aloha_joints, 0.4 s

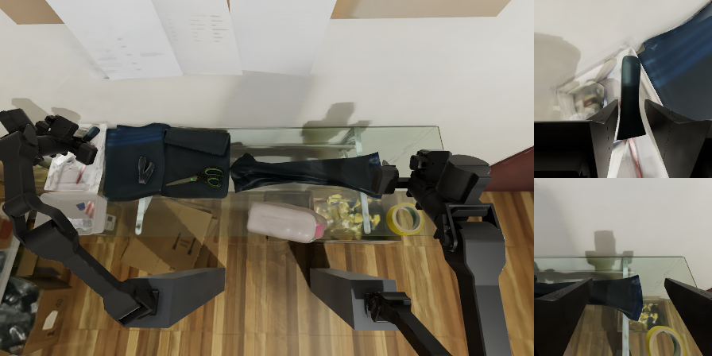R joints 0 69 74 -44 0 0, 350 -349 285, 77 1 -64, 0 -100 -1, 85. L joints 32 137 126 -52 17 57, 509 608 89, 51 -3 -86, -43 -87 -23, 26. Camera 135 -37 861, 30 2 -95, 0 -100 -2
[0.560, 2.398, 2.193, -0.907, 0.296, 1.000, 0.31, 0.001, 1.207, 1.292, -0.776, -0.004, 0.005, 0.99]

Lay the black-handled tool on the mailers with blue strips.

[0.416, 2.199, 1.808, -0.668, 0.127, 0.700, 0.00, 0.001, 1.207, 1.292, -0.776, -0.004, 0.005, 0.99]
